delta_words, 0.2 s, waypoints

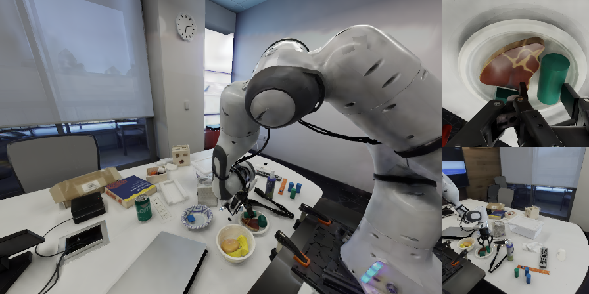R 170 570 613, 43 90 -1, -13 7 99, 43. Camera 611, 1 34 94, 100 -4 0

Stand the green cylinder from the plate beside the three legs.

R right 2 down 14 away 8 tipaway 1 ccw 1 close 1
